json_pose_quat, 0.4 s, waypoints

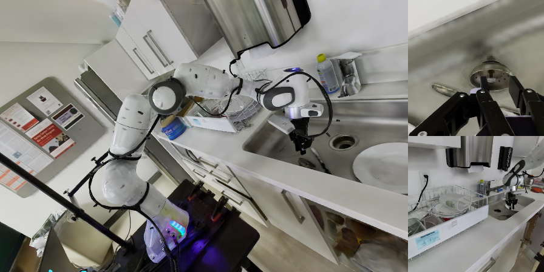R 575 -243 -19, -28 12 -95, 41 91 0, 31. Camera 82 -744 615, 31 85 -43, 66 -51 -55
{"arm": {"position": [0.575, -0.243, -0.019], "rotation": [0.151, -0.207, -0.966, -0.032], "gripper": 0.031}}

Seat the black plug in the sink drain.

{"arm": {"position": [0.595, -0.249, -0.051], "rotation": [0.173, -0.235, -0.956, -0.042], "gripper": 0.032}}
